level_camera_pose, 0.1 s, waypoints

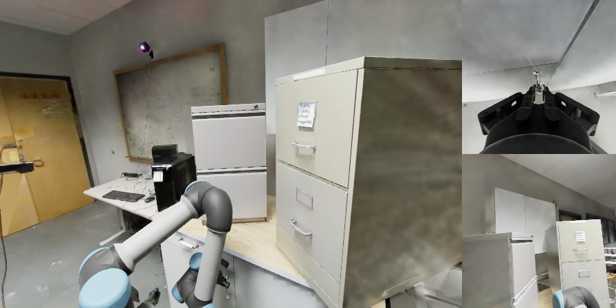R -77 897 871, 35 85 39, 74 0 -67, 15. Camera 678, -1 23 97, 100 5 0
R481724468535585539574500433015

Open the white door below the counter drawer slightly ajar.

R480724467535585539574500433006
